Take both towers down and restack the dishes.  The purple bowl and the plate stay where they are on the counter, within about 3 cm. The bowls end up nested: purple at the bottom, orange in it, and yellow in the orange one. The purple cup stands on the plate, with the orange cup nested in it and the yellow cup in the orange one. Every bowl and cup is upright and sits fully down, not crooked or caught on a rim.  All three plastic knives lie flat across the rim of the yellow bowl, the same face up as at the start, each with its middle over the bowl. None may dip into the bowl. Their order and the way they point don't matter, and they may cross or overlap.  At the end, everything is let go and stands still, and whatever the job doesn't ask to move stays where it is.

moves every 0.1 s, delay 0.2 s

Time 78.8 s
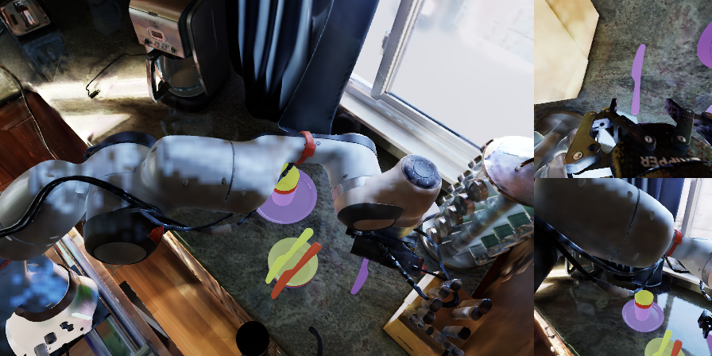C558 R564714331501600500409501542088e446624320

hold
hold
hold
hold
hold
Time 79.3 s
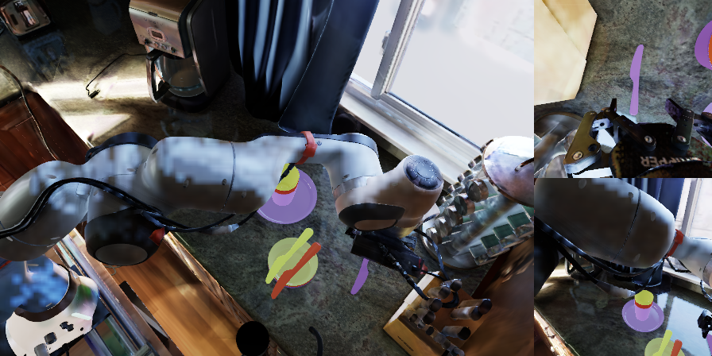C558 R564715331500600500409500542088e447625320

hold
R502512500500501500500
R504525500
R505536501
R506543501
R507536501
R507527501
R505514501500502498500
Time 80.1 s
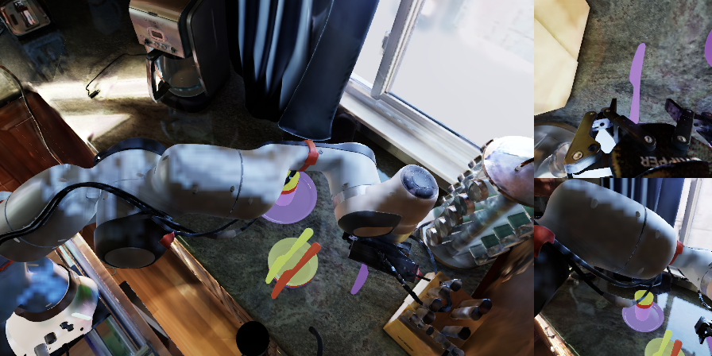C558 R563724331498600500409498542088e448628320

R504505501500502497500
R505500501500502497460
R504500501500502497460
R503500501500502498460
R503500501500502498460
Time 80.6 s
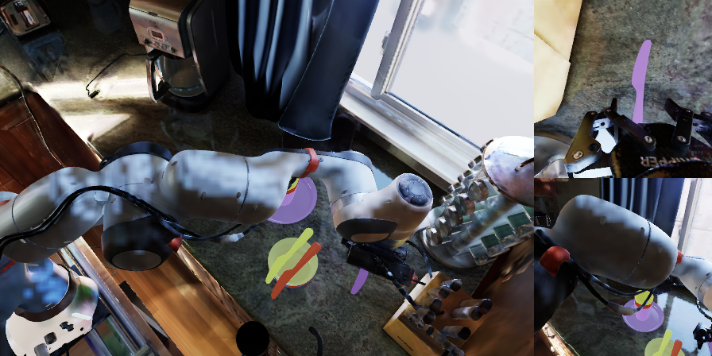C558 R563729330498600500409498542082e450631320

R503500501500502498460
R502500501500502498460
R500501501500501499460
R498500500500501500462
R497501500500501500471
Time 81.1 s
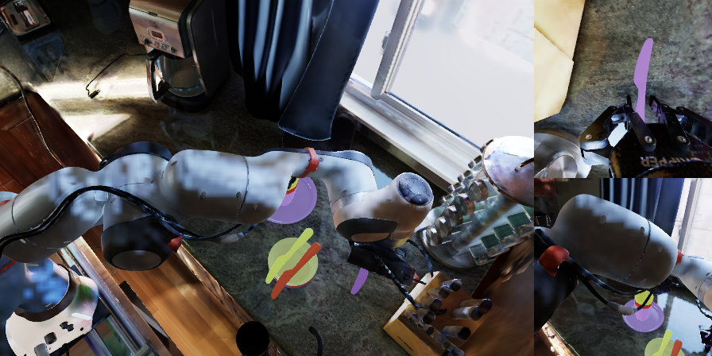C558 R565729331499600500409499542035e450631320

R497501500500501500480
R497501500500501500485
R497501500500501500485
R497501500500501500485
R497501500
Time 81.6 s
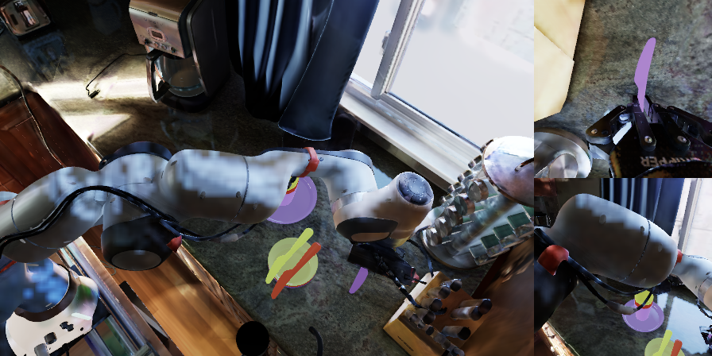C558 R565728331500600500410500543016e450631320

R497501500
R497501500
R497501500
R496488499
R495476499
R485453498
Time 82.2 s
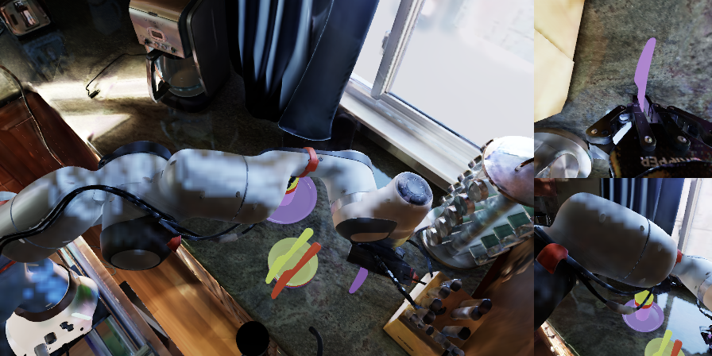C558 R565728331500600500410500543016e449630320

R475433496
R467434495500510501490
R460443494499521502490
R456459493499530503490
R455471492499534503490
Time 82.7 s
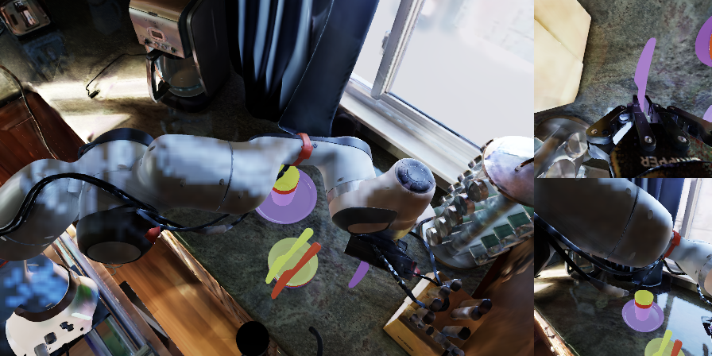C558 R562714330502600501412502548016e444620319

R454478492500536503490
R454480491500537502490
R454481491500538500490
R452482491500538499490
R453483492500538499490
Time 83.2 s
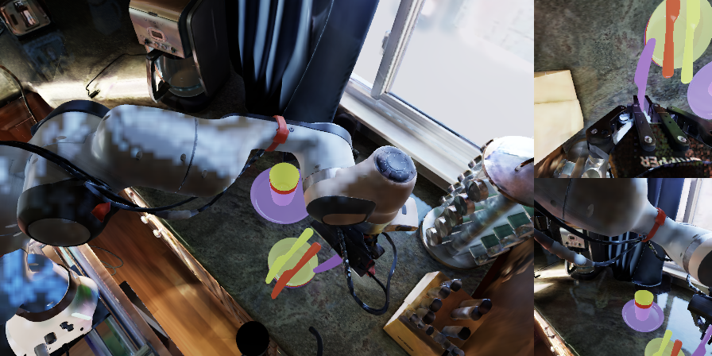C558 R547705328499600500441499581016e433605320

R453484493500538499490
R457484493500538499490
R461485494500538499490
R466486494500536499490
R470487494500535498490
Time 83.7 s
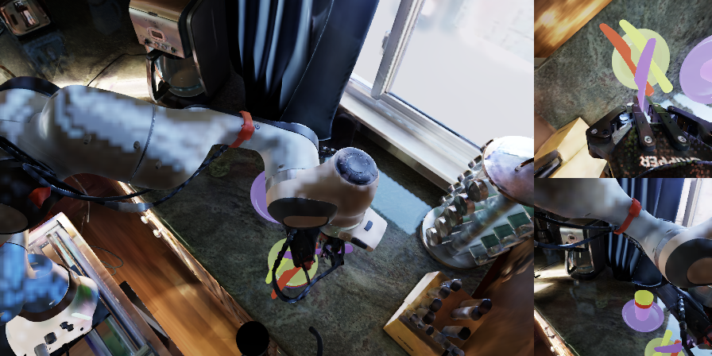C558 R531703326499600500487500599016e420594319

R470492493500524498490
R470496493499513498490
R479495494499505498490
R490492495
R499489495
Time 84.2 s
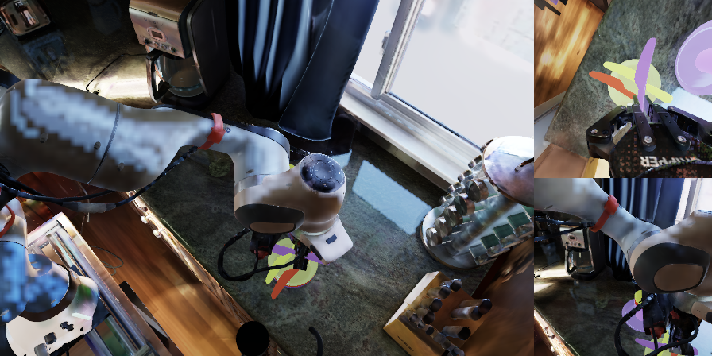C558 R518703324498600501521499598016e410588317

R505487495
R507488495
R508488495
R507489496
R506492498
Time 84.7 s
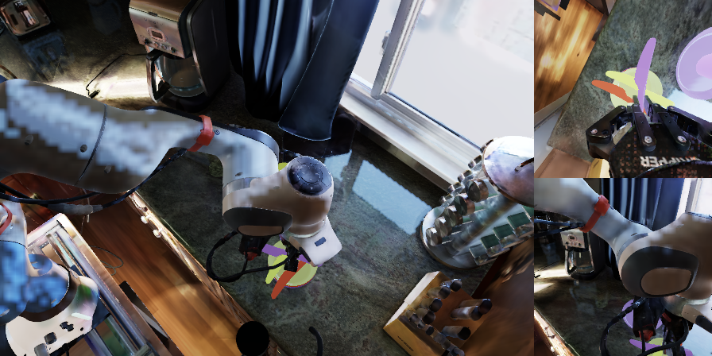C558 R515703324499600501522499597016e407586316

R505495499
R503498500
hold
hold
R499502500
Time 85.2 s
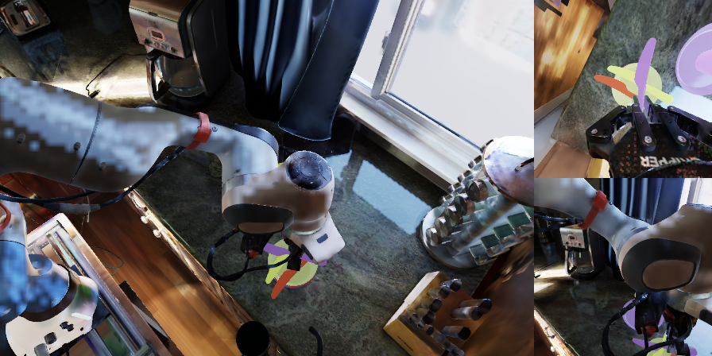C558 R517700323502600500522500598016e406586316

R500502500
R500502500
R501502500
R501502500
R501502500
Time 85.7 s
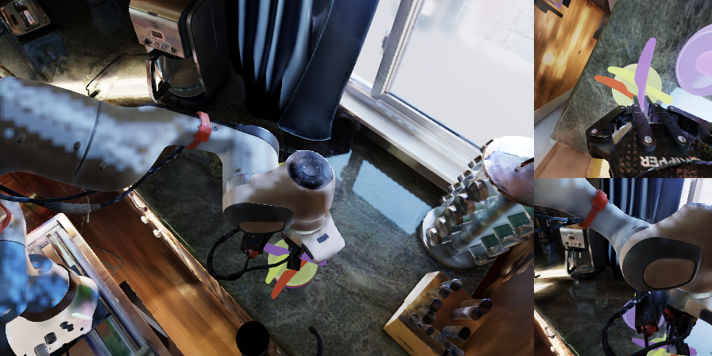C558 R516700323501600500522500598016e406586316

hold
hold
hold
hold
hold
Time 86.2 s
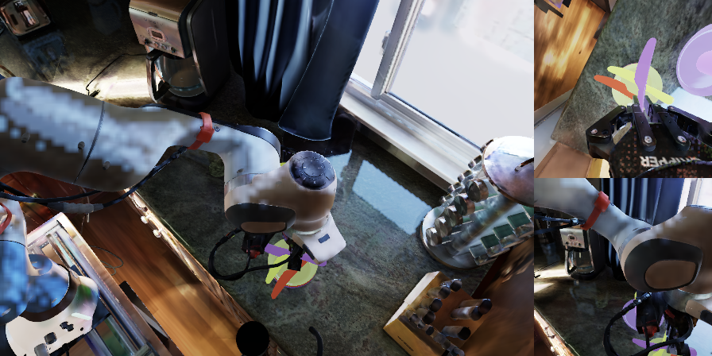C558 R517701323500600500522500598016e407587316

R501506500
R503513500
R503519500
R504523500
R505522501
R504519501
R503513502
R502508503502501498490
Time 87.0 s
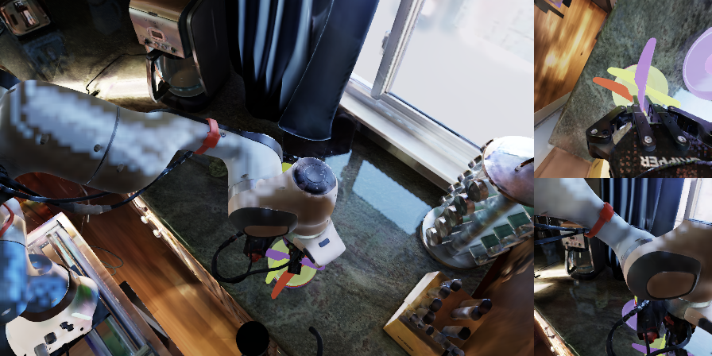C558 R516707323498600498522502598016e410588317

R501505503503501498490
R500503503503501498490
R501503503503500498515
R501503503503500498515
R501503503503500498515
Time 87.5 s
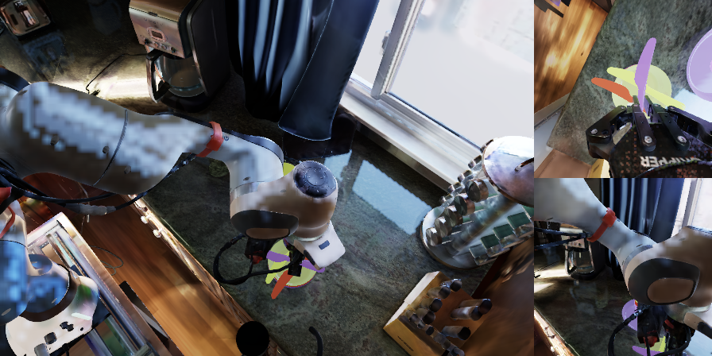C558 R517709322498600497522503597016e412589318

R501503503503500498507
R500503502502500498500
R499502501
R498501500
hold
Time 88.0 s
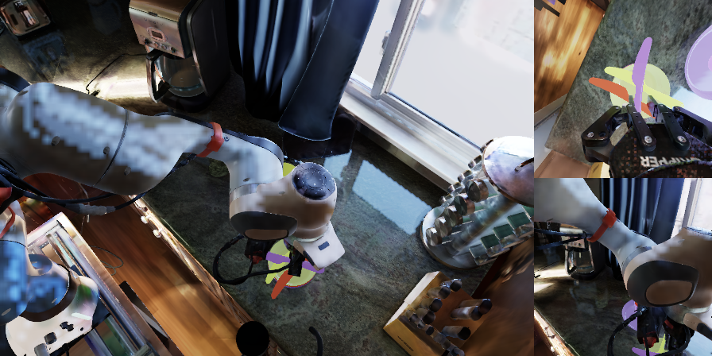C558 R517710323499600499523501597031e412589318

hold
R499498501
R499498501
R499489501
R499480501
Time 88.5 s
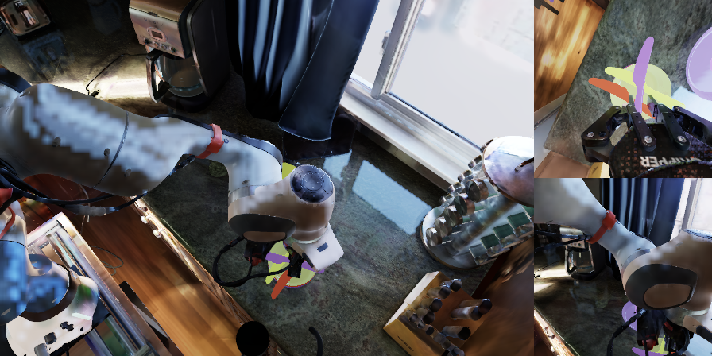C558 R517710323500600499523501597031e411588318

R499462501500500500540
R497447500500500501540
R496436499499500502540
R496431497498500502540
R497442495498501502538
R497455494497501502529
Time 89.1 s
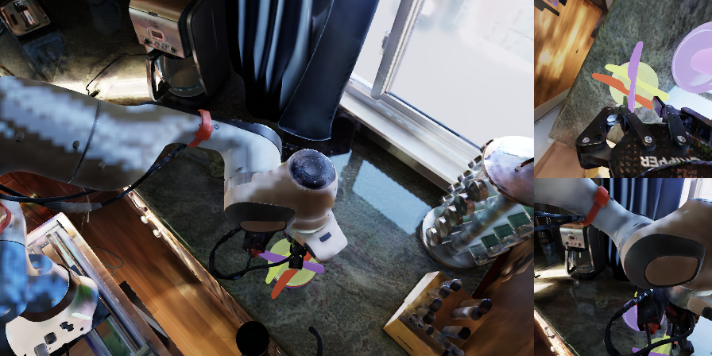C558 R518696324501600502522497598055e406586316

R498475493496502502520
R499489493496502503511
R499497494495502503500
R500499494495502503500
R500499494495502503500
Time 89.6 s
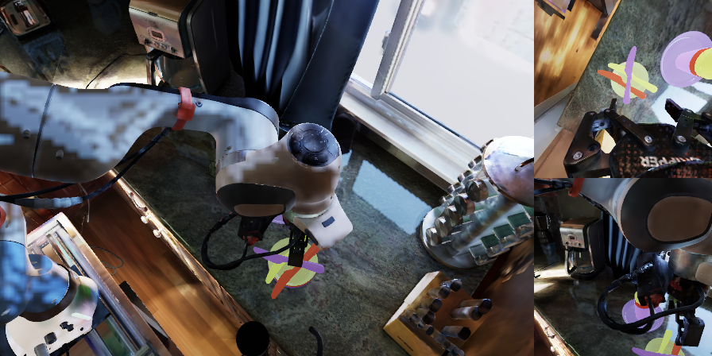C558 R517682325502600504521496598088e400583313

R500499494496502503500
R502499496497502502500
R503500498
R503501499
R502502500
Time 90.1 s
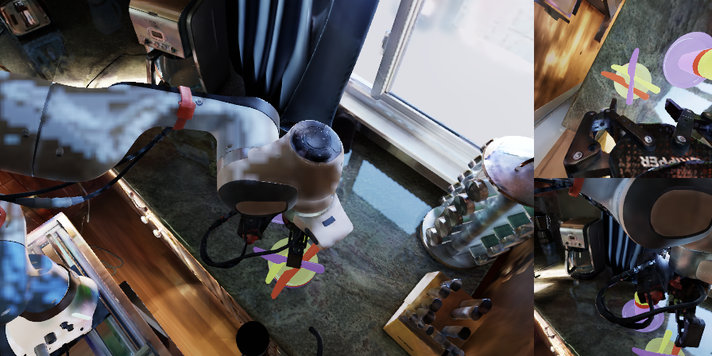C558 R516682323500600501522499598088e400584313

hold
hold
hold
hold
hold
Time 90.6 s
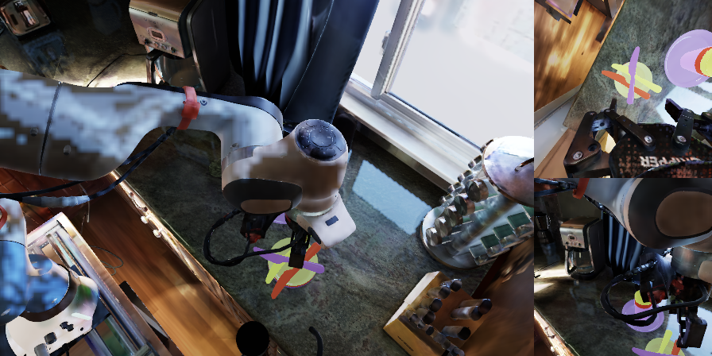C558 R517683323500600500523500597088e402584314

hold
hold
hold
hold
hold
hold
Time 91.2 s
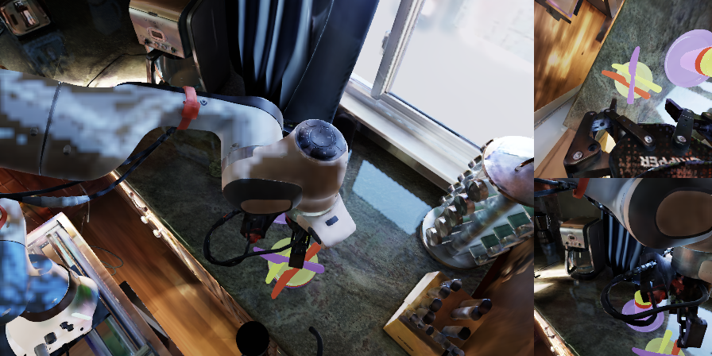C558 R517682323500600500523500597088e402584314

hold
hold
hold
hold
hold
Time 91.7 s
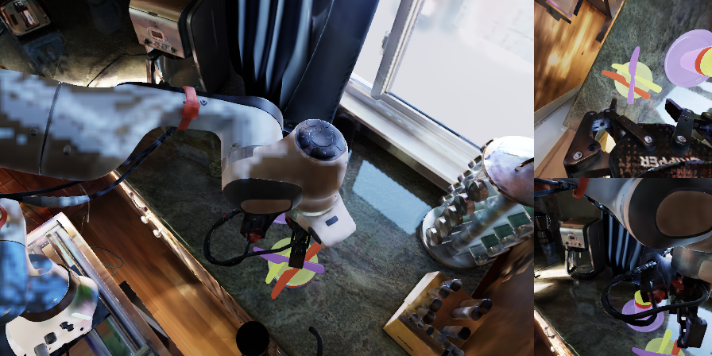C558 R517682323500600500523500597088e402584314

hold
hold
hold
hold
hold
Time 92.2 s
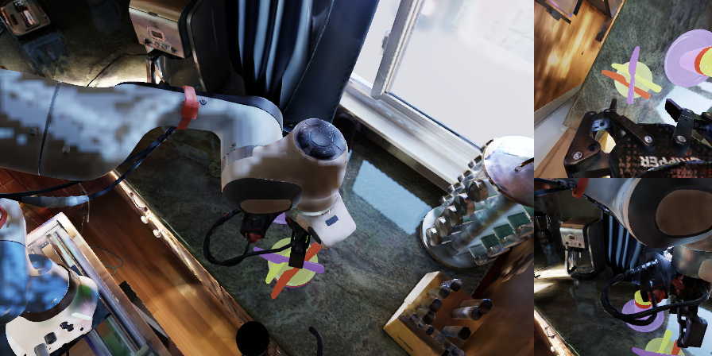C558 R517682323500600500523500597088e402584314

done
